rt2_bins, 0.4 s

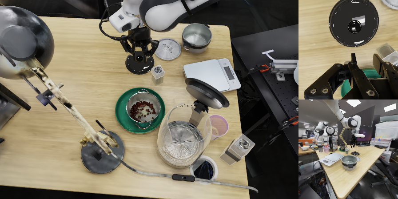R 663 -230 93, 5 12 -99, -87 49 1, 38. Camera 777 280 772, -13 -44 -89, -96 29 0

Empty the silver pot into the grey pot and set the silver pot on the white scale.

0 125 169 135 149 118 157 147
